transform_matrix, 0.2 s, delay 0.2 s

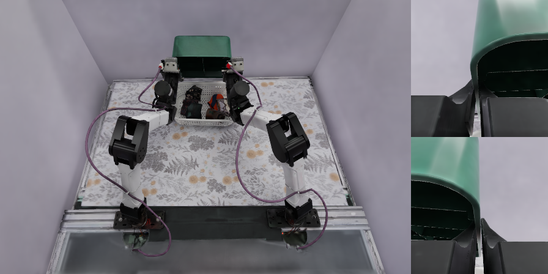R 572 -71 296, 93 5 36, 4 -100 5, 3. L 581 159 297, 92 -10 38, -9 -100 -4, 3. Camera -191 22 943, 52 1 -85, -1 -100 -2
right matrix: -0.366 0.035 0.930 0.572 0.030 -0.998 0.050 -0.071 0.930 0.046 0.364 0.296; gripper: 0.003
left matrix: -0.382 -0.090 0.920 0.581 0.000 -0.995 -0.097 0.159 0.924 -0.038 0.380 0.297; gripper: 0.003

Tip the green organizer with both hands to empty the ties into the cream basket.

right matrix: -0.237 0.036 0.971 0.549 0.050 -0.998 0.049 -0.075 0.970 0.061 0.235 0.316; gripper: 0.000
left matrix: -0.224 -0.085 0.971 0.558 -0.031 -0.995 -0.094 0.157 0.974 -0.051 0.221 0.311; gripper: 0.000
